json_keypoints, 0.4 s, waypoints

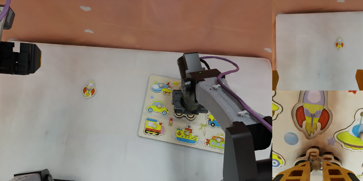R 282 -163 35, 6 -1 -100, 0 -100 1, 11. L 280 274 319, 47 0 -88, -2 -100 -1, 93. Camera 24 -26 813, 37 3 -93, 8 -100 0
{"right": {"points": [274.6, -162.3, 154.6, 281.6, -148.1, 34.7, 281.8, -178.7, 35.0]}, "left": {"points": [222.6, 273.6, 424.7, 278.8, 217.4, 318.5, 280.5, 330.4, 319.8]}}

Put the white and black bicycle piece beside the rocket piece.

{"right": {"points": [272.8, -117.8, 200.3, 280.1, -108.9, 80.4, 280.0, -128.9, 80.6]}, "left": {"points": [222.6, 273.5, 424.8, 278.7, 217.3, 318.6, 280.5, 330.3, 319.9]}}
